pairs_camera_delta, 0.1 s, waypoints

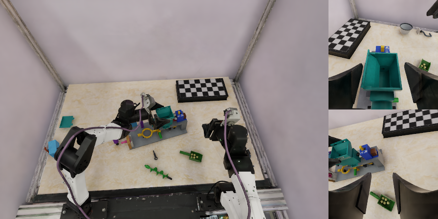R 204 72 863, -26 -59 76, 94 3 34, 46. L 2 20 946, 95 -22 21, 30 76 -57, 90. Camera 983, 0 -56 -83

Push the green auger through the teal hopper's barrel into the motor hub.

R: position x=+0 y=+0 z=+1 rotation rx=+0.2 ry=+0.1 rz=+0.1 grip=+1 | L: position x=+0 y=-14 z=-17 rotation rx=+2.4 ry=+1.4 rz=-0.4 grip=+1
